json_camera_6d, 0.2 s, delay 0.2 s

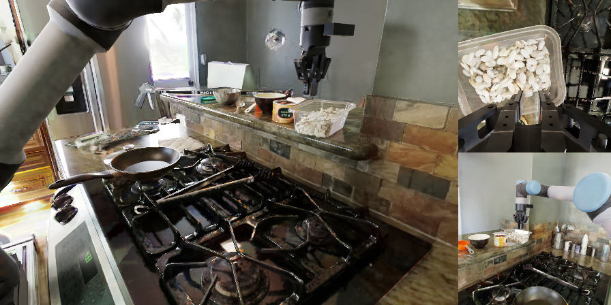R 223 -174 738, 1 94 35, -78 23 -58, 20. Camera 392, -1 -94 -35
{"arm": {"position": [0.223, -0.174, 0.738], "rotation": [0.625, 0.263, -0.735, -0.781, 0.225, -0.583], "gripper": 0.020}}

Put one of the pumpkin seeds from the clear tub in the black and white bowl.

{"arm": {"position": [0.228, -0.128, 0.750], "rotation": [0.644, 0.257, -0.721, -0.765, 0.232, -0.601], "gripper": 0.020}}
